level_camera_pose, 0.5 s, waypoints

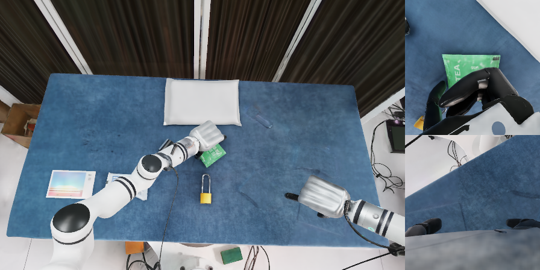R 311 762 106, -13 97 -23, -86 0 50, 87, tips -22 77 136, -30 150 143, -33 83 89, -45 83 72, -61 80 64. L 46 870 312, 9 99 -14, 78 2 63, 93, tips 4 74 139, 15 154 145, 23 84 90, 37 81 75, 53 79 68. Camera 885, 3 92 38, 100 -3 0
R578691277487597477414500550087t500500500i500500500m500500500r500500500l500500500 L511718328509599486578502563093t500500500i500500500m500500500r500500500l500500500

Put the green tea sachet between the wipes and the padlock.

R578690277487597477413500549093 L511719328509598485578502562098t500501500i500499500
